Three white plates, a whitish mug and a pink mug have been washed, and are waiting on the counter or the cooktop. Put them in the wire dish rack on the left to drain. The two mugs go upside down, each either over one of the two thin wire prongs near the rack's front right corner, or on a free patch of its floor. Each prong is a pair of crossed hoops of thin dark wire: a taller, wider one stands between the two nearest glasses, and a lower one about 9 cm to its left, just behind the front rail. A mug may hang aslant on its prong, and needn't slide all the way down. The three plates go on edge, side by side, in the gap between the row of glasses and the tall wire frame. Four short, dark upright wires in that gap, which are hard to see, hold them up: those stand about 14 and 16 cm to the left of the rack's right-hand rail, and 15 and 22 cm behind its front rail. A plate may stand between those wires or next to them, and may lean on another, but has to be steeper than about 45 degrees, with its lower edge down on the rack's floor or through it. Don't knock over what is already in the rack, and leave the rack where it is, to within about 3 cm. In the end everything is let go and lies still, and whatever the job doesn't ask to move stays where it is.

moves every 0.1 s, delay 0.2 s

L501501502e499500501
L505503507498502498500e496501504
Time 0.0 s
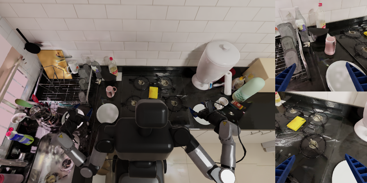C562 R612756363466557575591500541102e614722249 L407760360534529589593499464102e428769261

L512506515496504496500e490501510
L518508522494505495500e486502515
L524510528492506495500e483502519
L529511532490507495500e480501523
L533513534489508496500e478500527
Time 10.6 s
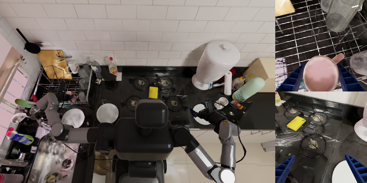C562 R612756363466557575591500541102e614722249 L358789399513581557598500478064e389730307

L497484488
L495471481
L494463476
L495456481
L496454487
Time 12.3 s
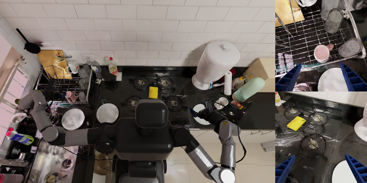C562 R612756363466557575591500541102e615722249 L355757387513581557598500478080e388713299

R542513518499509502500e515511519
R552518523498511503500e518513525
R558524525497512503500e520513531
R564529525495513502500e521512535
R566532524493514501500e520510538
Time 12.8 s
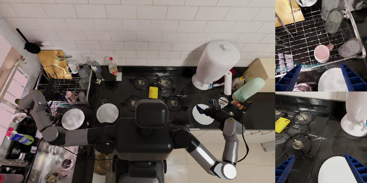C562 R632762370475558578596504528102e621726257 L355757387513581557598500478080e388713299

R565533521492514501500e518508540
R563532517492514500500e516504539
R561529511492514498500e513501537
R557523506491513497500e511498534
R551517503492512497500e509496531
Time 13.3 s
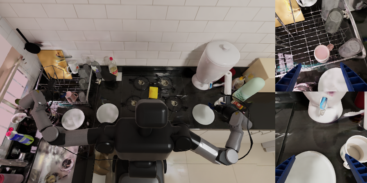C562 R665779379494568573600506503102e630730275 L355757387513581557598500478080e388713299

R542511500494510497500e506495525
R532508498495508498500e504496518
R519504498497505499500e502497512
R507501500e501499505
hold
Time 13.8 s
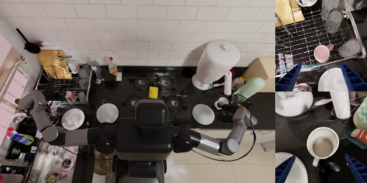C562 R687786379510576564599500484102e634729288 L355757387513581557598500478080e388713299

hold
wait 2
R501505503e500502504
R502515512500501501500e500507515
R503526522e499512527
R502529529e498513534
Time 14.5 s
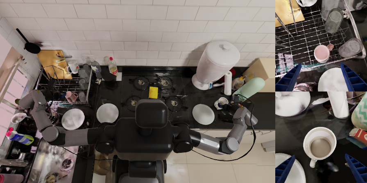C562 R688788380511577563599500483102e634729291 L355757387513581557598500478080e388713299

R501525528e497510533
R500516520500499499500e497506523
R499507509e499503510
R499502503
hold
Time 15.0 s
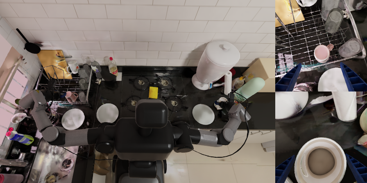C562 R690799390511577563599500483102e633733303 L355757387513581557598500478080e388713299

hold
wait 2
R500500500500500500460
R500500500500500500460
R500500500500500500468
R500500500500500501475
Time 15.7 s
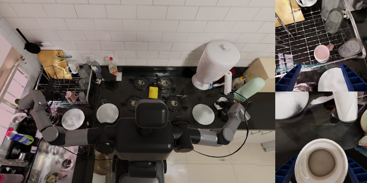C562 R690799391511577563599500483086e633734303 L355757387513581557598500478080e388713299

R500490500500500500475
R500481500500500500475
R499464501
R498452502
R491449501
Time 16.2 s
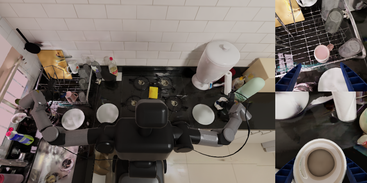C562 R689795390510578562599500483083e634731302 L355757387513581557598500478080e388713299

R484451500
R475455498
R471457497
R469459496
R470459497
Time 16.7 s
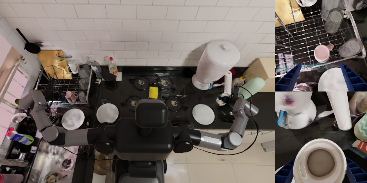C562 R681773389511577563598501482083e635720293 L355757387513581557598500478080e388713299

R482474500
R494489501
R500497500
R500497502
R500497502
